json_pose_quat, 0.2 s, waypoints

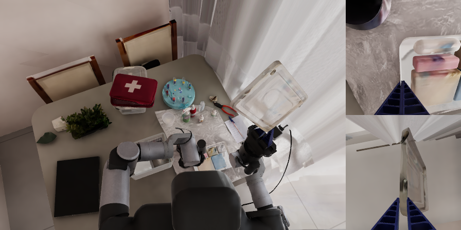R 314 -290 505, 10 -12 99, 87 48 -3, 13. L 311 -68 32, 3 -13 -99, 25 -96 13, 2. Camera 18 52 1320, 40 -2 -91, -5 -100 0
{"right": {"position": [0.314, -0.290, 0.505], "rotation": [0.858, 0.026, 0.076, -0.507], "gripper": 0.013}, "left": {"position": [0.311, -0.068, 0.032], "rotation": [0.066, 0.989, 0.128, 0.008], "gripper": 0.002}}

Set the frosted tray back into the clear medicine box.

{"right": {"position": [0.314, -0.290, 0.506], "rotation": [0.858, 0.027, 0.074, -0.507], "gripper": 0.000}, "left": {"position": [0.312, -0.069, 0.070], "rotation": [0.072, 0.988, 0.133, 0.009], "gripper": 0.000}}
